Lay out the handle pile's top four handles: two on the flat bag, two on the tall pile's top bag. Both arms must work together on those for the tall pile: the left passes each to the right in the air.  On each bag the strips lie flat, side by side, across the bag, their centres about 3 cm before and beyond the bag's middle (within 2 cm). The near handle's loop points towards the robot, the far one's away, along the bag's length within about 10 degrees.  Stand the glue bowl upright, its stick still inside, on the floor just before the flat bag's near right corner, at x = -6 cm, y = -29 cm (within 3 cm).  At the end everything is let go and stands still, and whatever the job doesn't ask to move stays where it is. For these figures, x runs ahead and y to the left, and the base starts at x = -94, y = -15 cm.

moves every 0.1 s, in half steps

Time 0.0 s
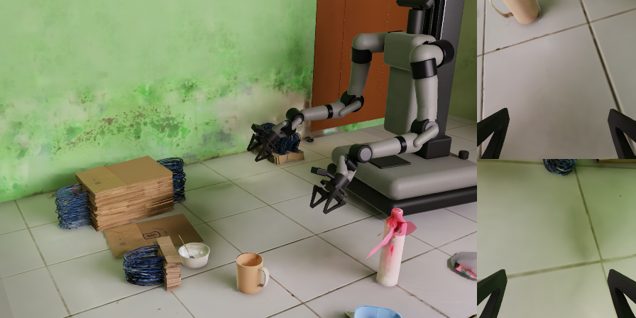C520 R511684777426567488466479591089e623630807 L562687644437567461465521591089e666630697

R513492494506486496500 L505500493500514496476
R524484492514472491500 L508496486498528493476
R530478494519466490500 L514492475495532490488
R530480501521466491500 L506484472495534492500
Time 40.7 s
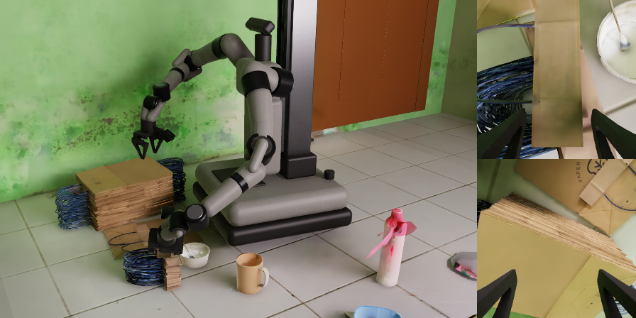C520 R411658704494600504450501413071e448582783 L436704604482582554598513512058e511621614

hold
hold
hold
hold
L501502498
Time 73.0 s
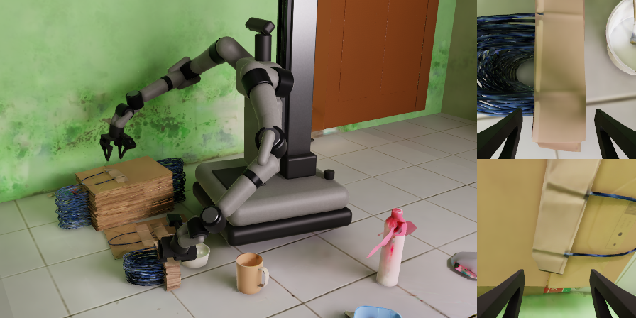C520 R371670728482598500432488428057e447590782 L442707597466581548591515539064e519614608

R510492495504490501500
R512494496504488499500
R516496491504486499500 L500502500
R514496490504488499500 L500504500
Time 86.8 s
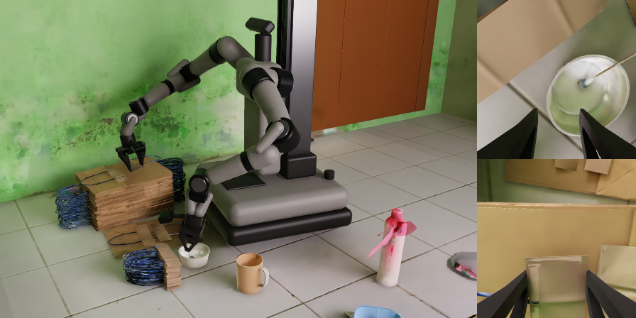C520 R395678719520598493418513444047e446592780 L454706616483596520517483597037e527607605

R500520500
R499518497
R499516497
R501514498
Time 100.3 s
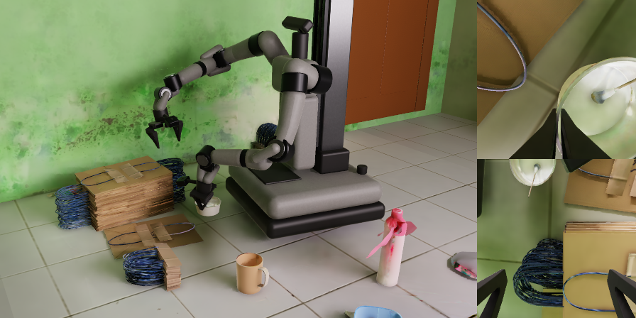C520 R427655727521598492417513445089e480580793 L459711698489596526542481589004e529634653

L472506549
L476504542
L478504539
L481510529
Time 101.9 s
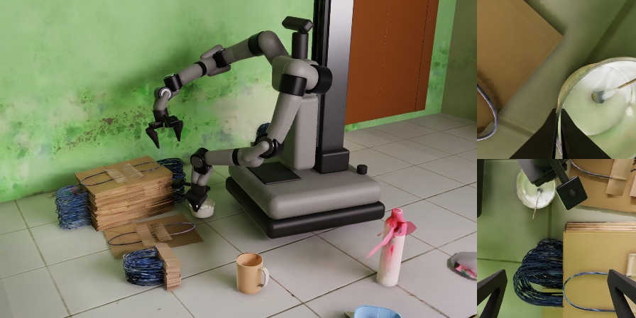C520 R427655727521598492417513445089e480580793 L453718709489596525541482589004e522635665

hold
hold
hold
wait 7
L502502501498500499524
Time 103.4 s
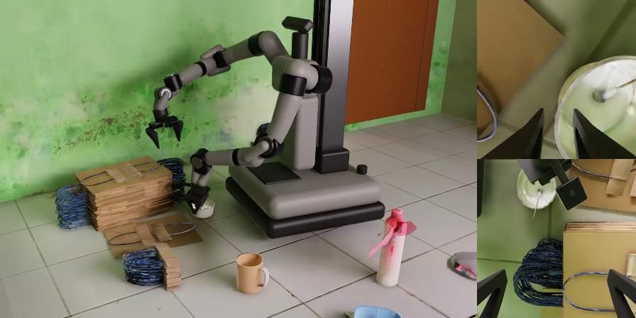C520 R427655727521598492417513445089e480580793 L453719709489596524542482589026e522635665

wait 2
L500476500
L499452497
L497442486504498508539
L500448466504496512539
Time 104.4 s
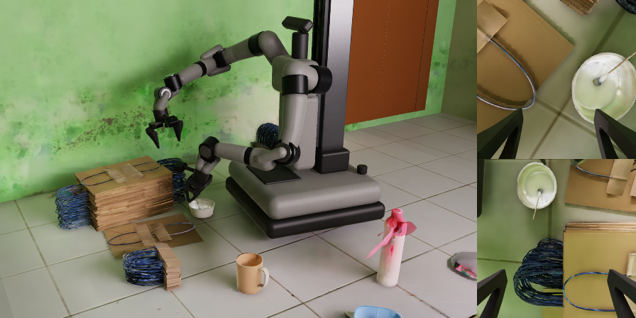C520 R427655727521598492417513446089e480580793 L452699699472591531543484589064e534636650

L510480455508496513500e550506467
L510502484
L506508506
L501502504
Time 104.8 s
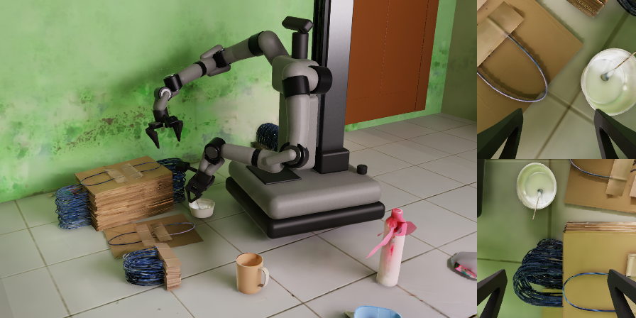C520 R427655727521598492417513445089e480580792 L453696693466588532542483589064e541637646

hold
hold
hold
hold
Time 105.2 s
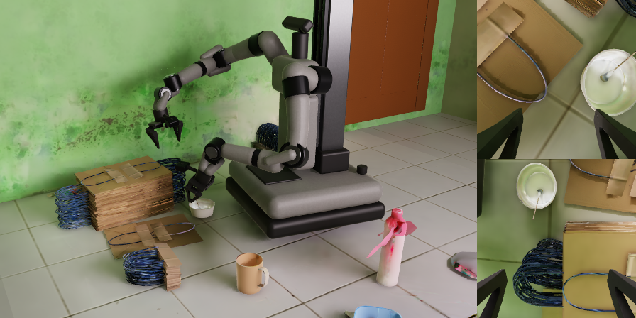C520 R427655727521598492417513445089e480580792 L453696693466588533542483589064e541637646

hold
hold
hold
hold
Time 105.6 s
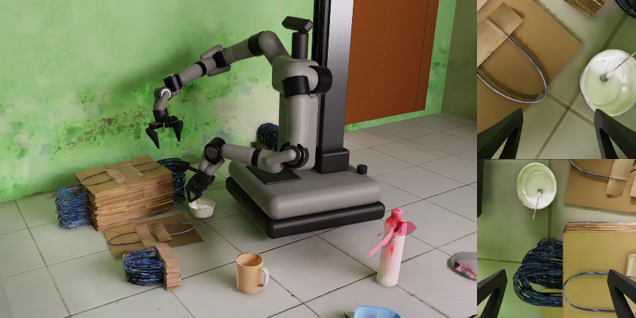C520 R427655727521598492417513445089e480580792 L453696693466588533542483589064e541637646

hold
hold
hold
hold
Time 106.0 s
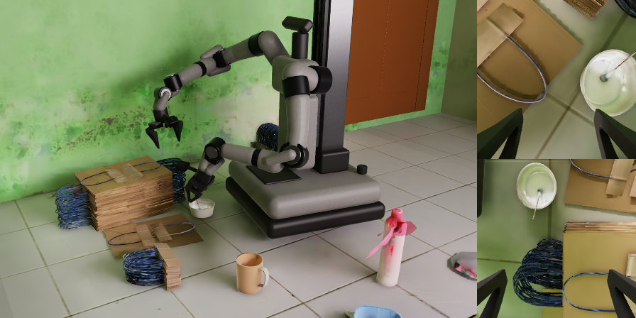C520 R427655727521598492417513445089e480580792 L453696693466588533542483589064e541637646

done
